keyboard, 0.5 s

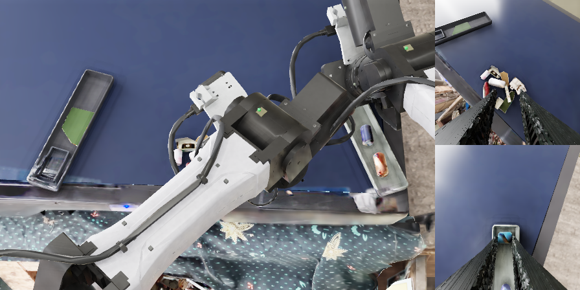R 147 806 559, -15 86 50, 96 0 28, 24. L -26 775 452, -36 74 57, 80 -8 59, 40. Camera 940, -4 87 50, 100 5 0

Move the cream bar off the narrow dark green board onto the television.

R> d1 r73 s6 i7 j3 x1
